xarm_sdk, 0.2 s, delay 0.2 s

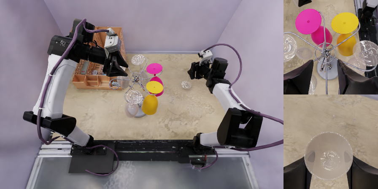R 424 -308 194, 86 28 -42, 33 -94 4, 51. L 261 75 403, 0 -93 -38, -100 1 -2, 40. Camera -112 11 856, 48 -1 -87, -1 -100 0
right.set_servo_cartesian([424.3, -307.7, 194.5, 175.0, -64.9, 23.5])
right.set_gripper_position(488)
left.set_servo_cartesian([261.2, 75.3, 403.3, -176.8, -67.9, -93.6])
left.set_gripper_position(382)

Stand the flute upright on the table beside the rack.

right.set_servo_cartesian([422.3, -304.6, 168.5, 180.2, -63.7, 19.4])
right.set_gripper_position(366)
left.set_servo_cartesian([265.1, 77.4, 398.4, -182.6, -67.4, -87.8])
left.set_gripper_position(385)
